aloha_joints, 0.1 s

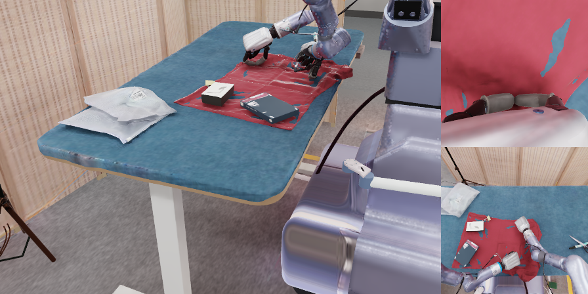R joints 69 -106 10 -56 -32 38 -56, 509 -78 5, 1 0 -100, 84 55 0, 0, tips -4 104 106, -20 113 136, -22 84 85, -39 81 76, -54 84 60. L joints -64 -102 7 -91 64 53 63, 278 -14 6, 1 -2 -100, 32 -95 3, 0, tips 0 103 105, 21 114 136, 26 84 89, 39 86 72, 55 88 60. Camera -68 1408 565, 39 -78 -50, -90 -43 -4
[-1.109, -1.787, 0.123, -1.585, 1.121, 0.918, 1.097, 0.00, 0.000, 0.103, 0.105, 0.021, 0.114, 0.136, 0.026, 0.084, 0.089, 0.039, 0.086, 0.072, 0.055, 0.088, 0.060, 1.207, -1.845, 0.169, -0.980, -0.552, 0.663, -0.979, 0.00, -0.004, 0.104, 0.106, -0.020, 0.113, 0.136, -0.022, 0.084, 0.085, -0.039, 0.081, 0.076, -0.054, 0.084, 0.060]

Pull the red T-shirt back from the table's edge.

[-1.112, -1.785, 0.134, -1.575, 1.120, 0.898, 1.081, 0.00, 0.000, 0.103, 0.106, 0.021, 0.114, 0.135, 0.026, 0.084, 0.089, 0.039, 0.086, 0.072, 0.055, 0.088, 0.060, 1.222, -1.866, 0.176, -0.943, -0.551, 0.637, -0.969, 0.00, -0.004, 0.104, 0.107, -0.020, 0.113, 0.136, -0.022, 0.084, 0.085, -0.039, 0.081, 0.076, -0.054, 0.084, 0.060]
